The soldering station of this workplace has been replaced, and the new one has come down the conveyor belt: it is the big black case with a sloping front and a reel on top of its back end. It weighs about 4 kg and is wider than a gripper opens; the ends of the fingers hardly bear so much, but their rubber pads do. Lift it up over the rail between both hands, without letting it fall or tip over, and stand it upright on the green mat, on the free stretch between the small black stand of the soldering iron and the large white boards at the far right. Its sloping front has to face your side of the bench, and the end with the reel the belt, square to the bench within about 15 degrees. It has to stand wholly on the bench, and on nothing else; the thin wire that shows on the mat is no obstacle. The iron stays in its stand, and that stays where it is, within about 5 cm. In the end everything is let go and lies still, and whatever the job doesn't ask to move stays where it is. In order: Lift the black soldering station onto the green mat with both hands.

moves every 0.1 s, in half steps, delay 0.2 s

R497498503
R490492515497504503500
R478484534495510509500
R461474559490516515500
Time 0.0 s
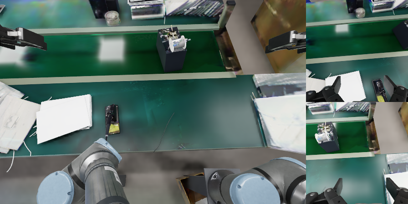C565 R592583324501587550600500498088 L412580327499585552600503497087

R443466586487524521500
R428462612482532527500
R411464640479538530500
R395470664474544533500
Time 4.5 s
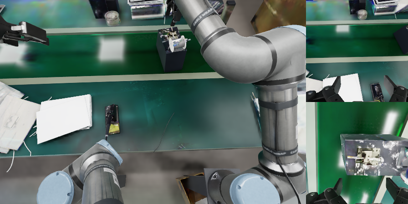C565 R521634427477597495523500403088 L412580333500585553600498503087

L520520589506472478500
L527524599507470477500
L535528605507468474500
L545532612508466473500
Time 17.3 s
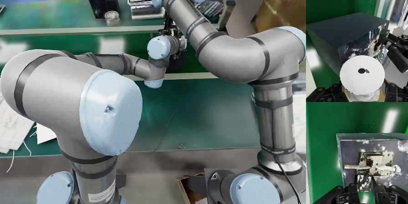C565 R518650428477597493522498402027 L534642399538559572486427567069

R500480503 L500468506
R500478506 L500468506
R500476506 L500468506
R500474506 L499468504
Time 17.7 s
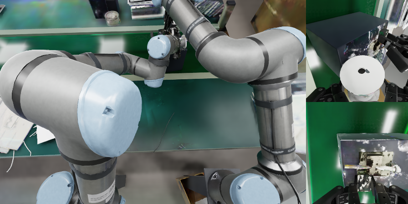C565 R518649428478597492522497402027 L534641399538559572486427567069

R500474506 L499468504504500498490
R500472506 L499466504
R500470506 L499466504
R499468504 L499464504
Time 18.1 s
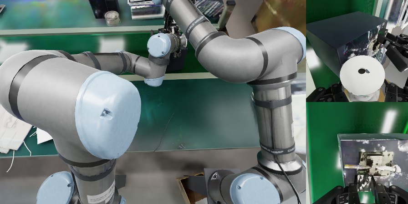C565 R518648428478597492522497402027 L534639399538559572486427567069

R499466504 L499462504
R500464503 L499460504
R500462503 L499458504
R500462503 L499458504
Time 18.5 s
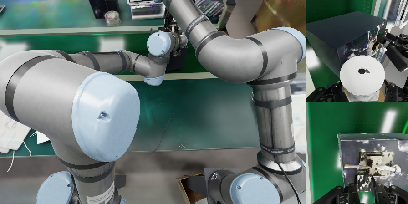C565 R518646428478597492522497402027 L534637399538558572486427567069

R500460503 L497456503
R500458503 L497454503
R500456503 L497452503
R499462504 L497458503
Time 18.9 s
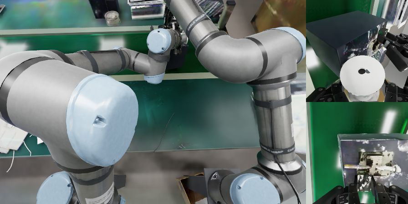C565 R518642428478597492522497402027 L534634399538558572486427567069

R499470504 L497466503
R499476504 L497472503
R500482503 L497478503
R500484503 L497482503
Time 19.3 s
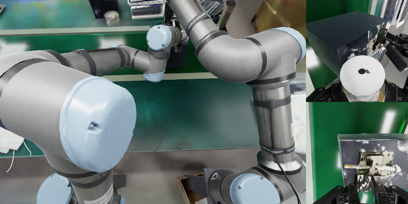C565 R518640428478597492522497402027 L534631399538558572486427567069

R500488503 L499484501
R502488504 L500492500
R502488504 L500496500
R502490504
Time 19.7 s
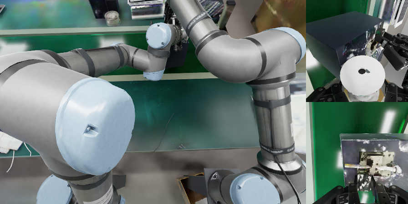C565 R518639428478597492522497402027 L534629400538558572486426566069

R501492501
R501496501 L503502500
L504504498
L504504498
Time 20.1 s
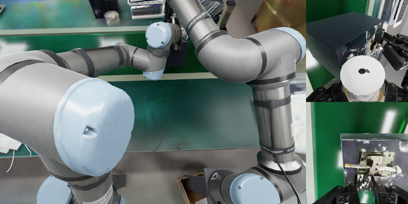C565 R518638428477597493522498402027 L534628400538557573485426566069

L504506498
L504506498
L503506497
L501506499
L501506499
R501500499 L503506497
R502500494 L502508494
R505500488501504499490 L502508486499504499490
R509500481501506499490 L503508479499506499490
R511498472500512500490 L502508467497510500490
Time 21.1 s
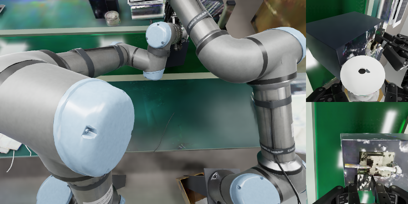C565 R518637428477597493522498402027 L534628400538557573485426565069

R512498465500514500490 L499504459497514500490
R511498467500514500490 L498504460497514500490
R513498464500518500490 L496504456497518500490
R515498462500520500490 L494506455496520499490
